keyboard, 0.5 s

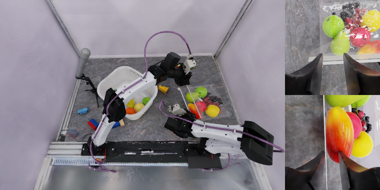R 273 776 297, 40 43 81, 64 -76 9, 25. L 239 633 454, 89 44 14, 16 -2 -99, 33. Camera 853, -3 87 50, 100 3 0

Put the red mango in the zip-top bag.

R> d3 f3 w4
